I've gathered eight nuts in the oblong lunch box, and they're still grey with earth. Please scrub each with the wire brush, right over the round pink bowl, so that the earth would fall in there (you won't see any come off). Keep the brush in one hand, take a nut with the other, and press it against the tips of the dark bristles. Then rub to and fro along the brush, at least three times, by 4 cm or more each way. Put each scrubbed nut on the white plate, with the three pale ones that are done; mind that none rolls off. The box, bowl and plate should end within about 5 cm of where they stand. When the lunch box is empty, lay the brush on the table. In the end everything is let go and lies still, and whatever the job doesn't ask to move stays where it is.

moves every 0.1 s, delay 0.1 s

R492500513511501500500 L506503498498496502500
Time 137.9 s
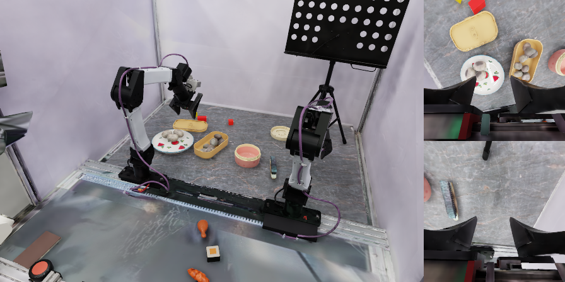C534 R605676486516588545598490486084 L475665554527585545586498450084

R485499526521502500500 L512507495496493505500
R469496542539504501471 L527512489492488509500
R458487558554505502471 L536514486490484513500
R461496551548504502479 L545511485490482515477
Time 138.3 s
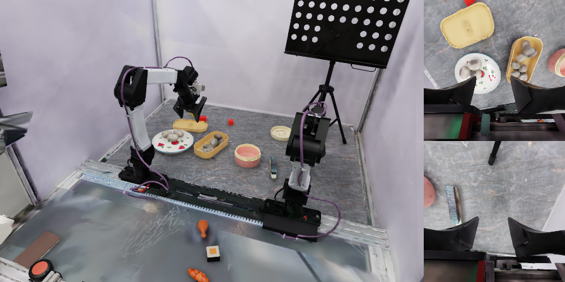C534 R596682490515577562598493484056 L483670550520590538588501453084

R471505540537503502500 L547511483489481517477
R487520519518503502500 L547511484489481517484
R493535502504501501500 L546511484489483516500
R498523501 L542508492493488510500
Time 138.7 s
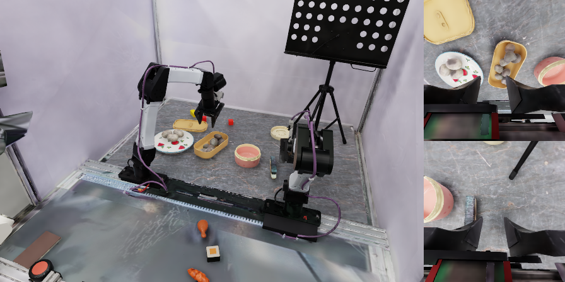C534 R587694494512565575599499485055 L503676546503596529592508462061

R499508505 L539505499497492505500
R501492511507501499500 L521499502500495503500
R502489512507501499500 L507494502501496502500
R501491508505501500500 L495493501501497503500
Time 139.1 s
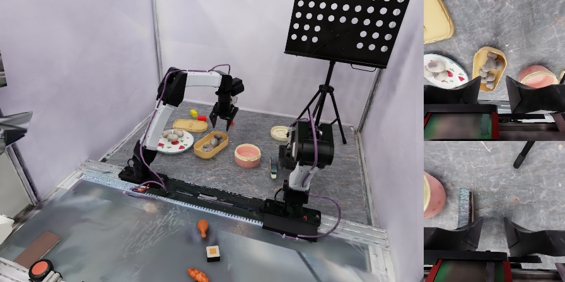C534 R587697493512566574599499485055 L515679546501597526593508465061

R501493507504501500500 L493493501501497503500
R500494506503501500500 L495493502502498502500
R500495505503501500500 L496493502502498502500
R500497503 L497493502
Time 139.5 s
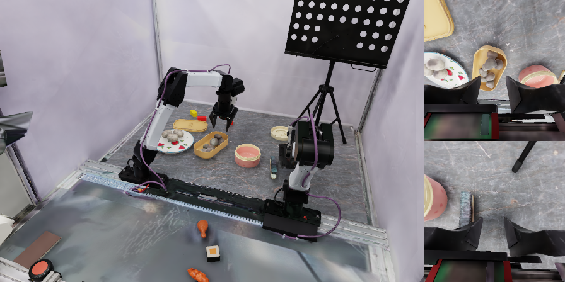C534 R587696494513564576599499484055 L514679545499597525594510467061

R501498501 L498494502
L498497502
hold
hold
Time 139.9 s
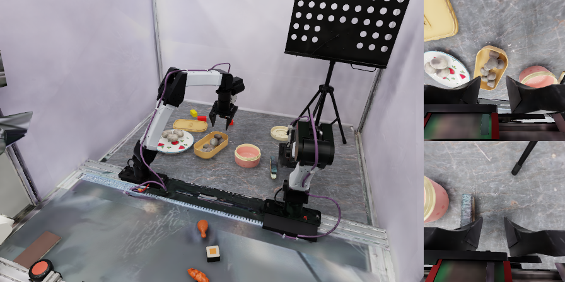C534 R587696495513563576599499484055 L513677546498596527594511468061

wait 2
R496500502
R492501504501501500500
R487502505
R484503506500500500500
R485504501497501500500
